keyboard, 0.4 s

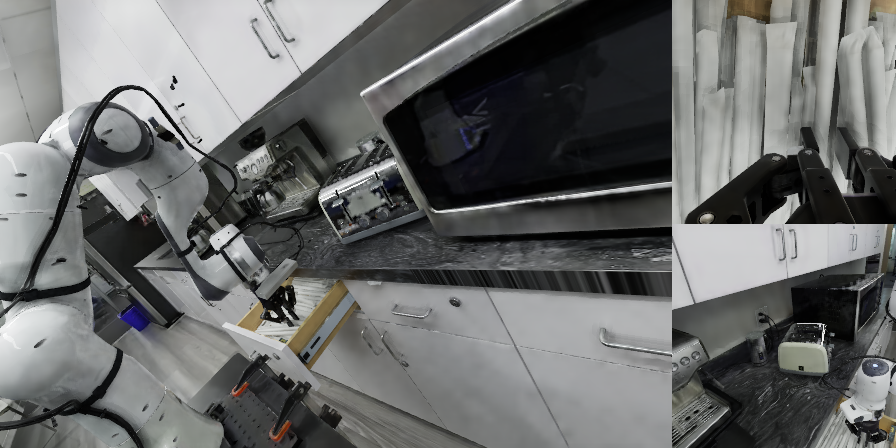R -451 478 818, 0 100 0, -62 0 -78, 18. Camera 371, -20 32 93, 85 53 0

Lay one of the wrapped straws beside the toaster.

> d1 r3 x9
